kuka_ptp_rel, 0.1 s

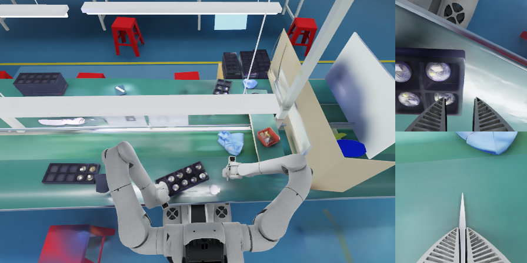R joints 17 -48 -146 -119 140 7 -45, 480 -207 20, 35 -3 -94, -9 -100 -1, 8. L joints -30 23 166 -153 3 68 -27, 359 254 73, 41 19 -89, -43 90 -1, 41. Camera -106 37 1385, 57 -3 -82, -2 -100 2

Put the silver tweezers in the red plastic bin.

R: PTP_REL {A1 0.80, A2 -0.35, A3 -0.09, A4 -0.61, A5 0.25, A6 -0.33, A7 -0.27}
R: GRIP(0.0)
L: GRIP(40.4)
